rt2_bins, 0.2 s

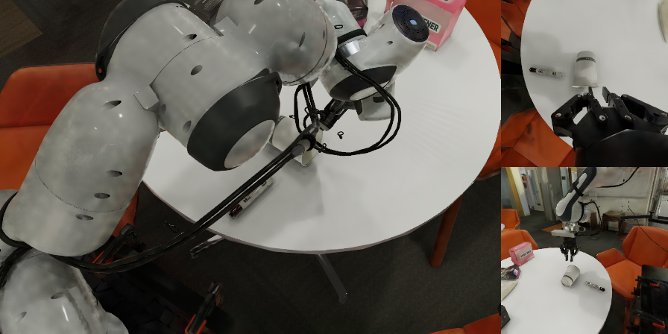R 609 -97 115, -3 32 -95, 100 2 -3, 30. Camera -85 -378 1162, 42 28 -86, 56 -83 0

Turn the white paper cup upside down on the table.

0 128 146 126 83 128 129 167
